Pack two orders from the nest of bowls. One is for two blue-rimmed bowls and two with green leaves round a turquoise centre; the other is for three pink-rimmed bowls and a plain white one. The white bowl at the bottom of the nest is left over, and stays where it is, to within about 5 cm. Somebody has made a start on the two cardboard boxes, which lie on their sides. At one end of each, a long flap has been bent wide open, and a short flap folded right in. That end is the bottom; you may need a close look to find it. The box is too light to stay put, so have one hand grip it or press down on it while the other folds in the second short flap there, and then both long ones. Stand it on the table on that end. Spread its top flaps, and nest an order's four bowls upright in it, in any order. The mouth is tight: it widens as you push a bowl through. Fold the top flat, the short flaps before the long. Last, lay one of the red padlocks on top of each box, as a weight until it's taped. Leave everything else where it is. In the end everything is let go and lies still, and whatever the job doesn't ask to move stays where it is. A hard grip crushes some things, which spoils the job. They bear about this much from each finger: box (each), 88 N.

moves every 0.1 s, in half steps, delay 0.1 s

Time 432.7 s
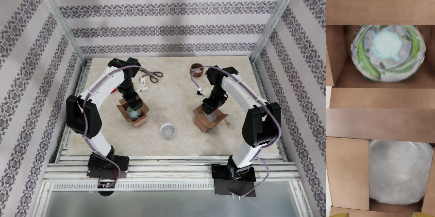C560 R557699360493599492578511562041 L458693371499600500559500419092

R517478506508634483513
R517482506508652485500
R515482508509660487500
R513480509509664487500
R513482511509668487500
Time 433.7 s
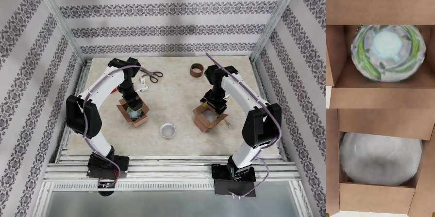C560 R557698360496600494568498427058 L458693371499600500559500419092

R513482511513516493500
R513482511513512493500
R513484509511508493500
R509490509510504495500
R505496508506500495500
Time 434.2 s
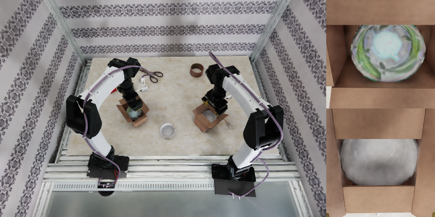C560 R559696361498600497561499421058 L458693371499600500559500419092

R501500506
R499500506
R496500504
R496500504
R496500504
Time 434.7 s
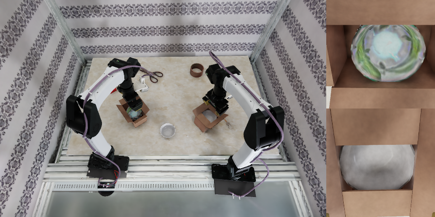C560 R560696361500600499561499420058 L458693371499600500559500419092

R496500504
R496500502
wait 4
R488510521499500492506
R476516543500502484506
R462526560498504480508
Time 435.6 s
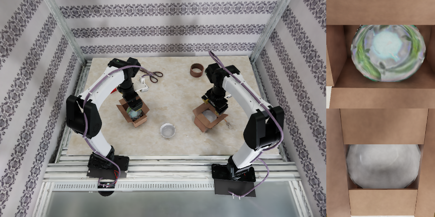C560 R558694363501600501562501421062 L458693371499600500559500419092

R460540561493508477506
R478542537490510479500
R495538513486512481500
R511558489476510482500
R518580482468510481500
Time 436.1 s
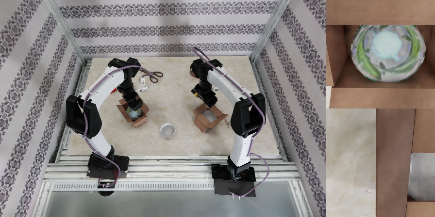C560 R549699374508600503562497421069 L458693371499600500559500419093

R518598476462508480500
R521580472464506480486
R523552469470506483486
R523524469478506486476
R523510471483506488484
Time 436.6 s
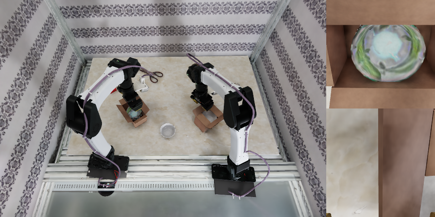C560 R550711374514598490560483422052 L458693371499600500559500419092

R523500473485506488473
R522492476485506490481
R521492474485506492476
R519496474485506496486
R516502476488504501494
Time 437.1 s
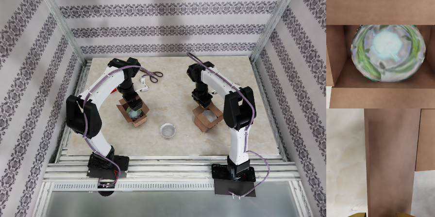C560 R550708373515598489560482422013 L458693371499600500559500419093

R510508485491502509500
R509506489504502520500
R507504493517502528500
R508504495530500535500
R506504497534500537500
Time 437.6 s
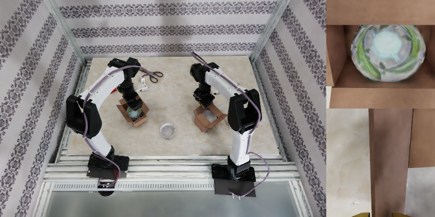C560 R551707372507600495561492421010 L458693371499600500559500419092

R502506502538498536500
R498504504538496536500
R496504504531496531500
R496504502523496524500
R500500500500500500500
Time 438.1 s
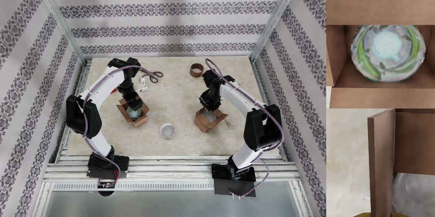C560 R553706370490598517560519422009 L458693371499600500559500419092

R500500500500500500500
hold
R503510494
R503510494
R503510494
R503516488492500503500
R502520482489500507500
R502524484493500509500
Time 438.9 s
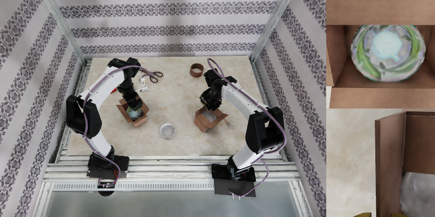C560 R553705371488597520559523423009 L458693371499600500559500419093

R503524488499498510500
R505520487503498512500
R503510492509498511500
R501500494511498513500
R503500492509498511500
